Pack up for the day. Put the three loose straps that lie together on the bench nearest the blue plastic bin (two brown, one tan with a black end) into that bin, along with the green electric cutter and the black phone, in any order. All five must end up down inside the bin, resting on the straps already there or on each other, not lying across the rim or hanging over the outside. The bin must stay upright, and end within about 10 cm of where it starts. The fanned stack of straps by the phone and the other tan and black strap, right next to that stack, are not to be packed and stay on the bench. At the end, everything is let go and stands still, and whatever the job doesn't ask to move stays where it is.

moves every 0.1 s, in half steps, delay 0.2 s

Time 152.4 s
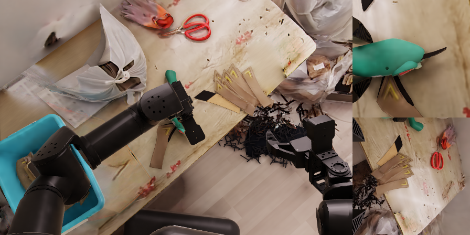C577 R574719300478571567595500531095e591686182 L500770321493599513412500452050e442679261

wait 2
L502488498
L502476500
L500454504
L498436506
L502454508
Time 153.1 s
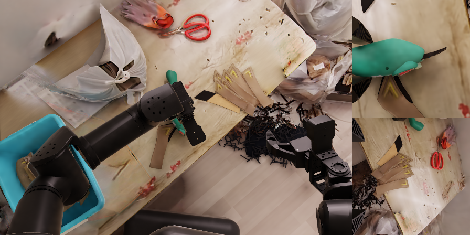C577 R574719300478571567595500531095e591686182 L500766319492599512412499453050e441679261

L504480508
L500496504
L498496504
L498496504
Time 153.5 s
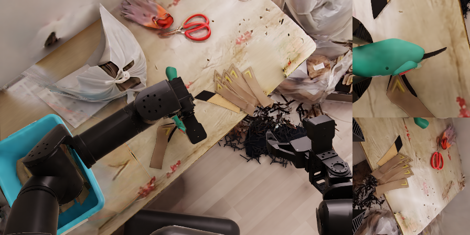C577 R574719300478571567595500531095e591686182 L500760320493599512412500453050e438679262

L498496504
L500498504
hold
hold
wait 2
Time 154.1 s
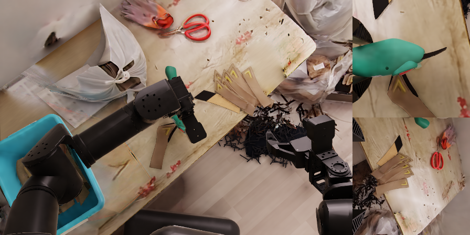C577 R574719300478571567595500531095e591686182 L500760320493599513412500453050e437678261

L500474500498494494490
L498448498497488488490
L496410500497478478490
L496386498496470470490
L490374497498468468490
L483376491500468470490
